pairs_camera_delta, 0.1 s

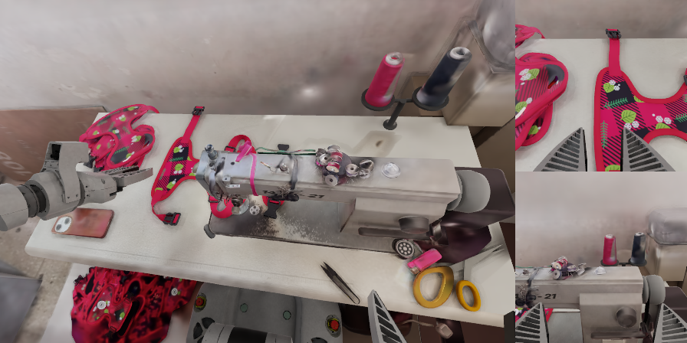R 189 146 244, 17 -67 72, 98 7 -17, 119. L -312 -1 636, 33 -20 92, 94 12 -31, 39. Camera 594, -14 -46 -88

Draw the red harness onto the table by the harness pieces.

L: position x=-1 y=-11 z=+13 rotation rx=-1.5 ry=+0.2 rz=-0.5 grip=-6
